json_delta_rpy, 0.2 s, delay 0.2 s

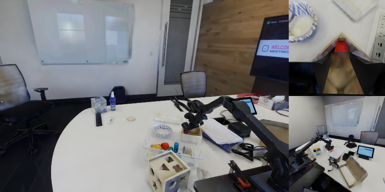R 595 -1 53, 44 15 -89, 29 -96 -1, 45. Camera -228 616 671, 89 -28 -35, -28 -96 4

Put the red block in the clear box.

{"arm": {"grip": 0.55}}
